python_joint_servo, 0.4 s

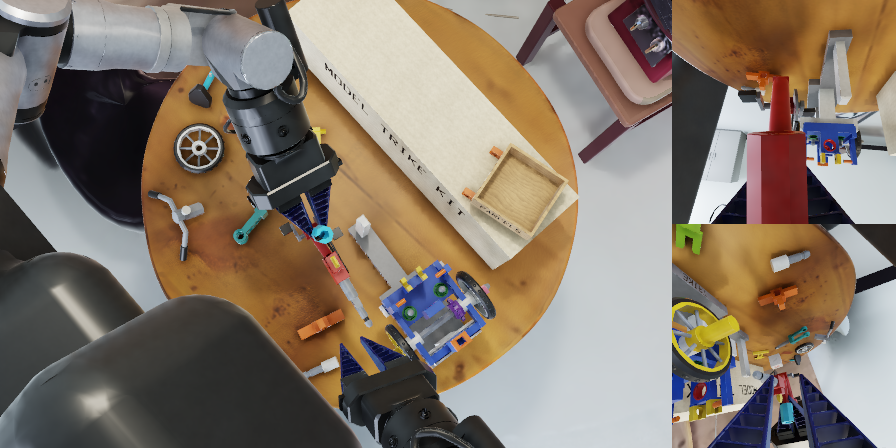R joints -3 -39 41 -102 -68 41 45, 198 -34 169, 7 66 -75, -89 39 25, 28. L joints -38 49 -61 -70 115 56 9, 266 113 176, -21 -64 -74, 97 -20 -10, 13. Camera 166 -33 1312, 11 12 -99, 74 -67 0
right.servo_j([-0.054, -0.683, 0.711, -1.774, -1.184, 0.723, 0.781])
right.gripper.move(0.028)
left.servo_j([-0.655, 0.851, -1.066, -1.228, 2.000, 0.986, 0.161])
left.gripper.move(0.013)

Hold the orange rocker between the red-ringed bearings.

right.servo_j([-0.074, -0.582, 0.782, -1.708, -0.901, 0.718, 0.848])
right.gripper.move(0.023)
left.servo_j([-0.672, 0.798, -1.000, -1.035, 2.051, 1.009, 0.289])
left.gripper.move(0.000)
